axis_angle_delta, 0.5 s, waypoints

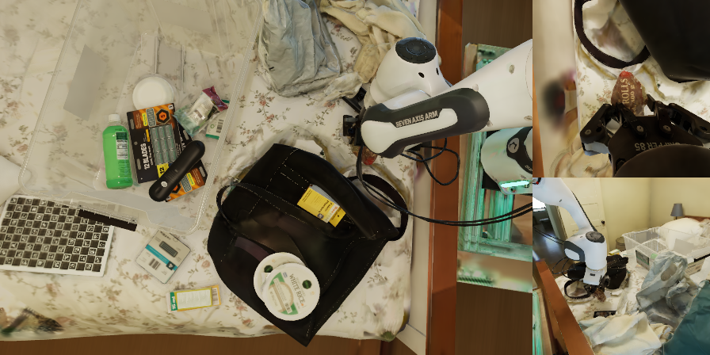R 374 10 73, 0 25 -97, 100 7 2, 54. Camera 582 269 1038, 2 -13 -99, -99 -16 0

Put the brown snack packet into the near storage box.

position: 8.5 -3.1 16.7; rotation: -0.08 0.08 -0.99 18.3; gripper: 1.4
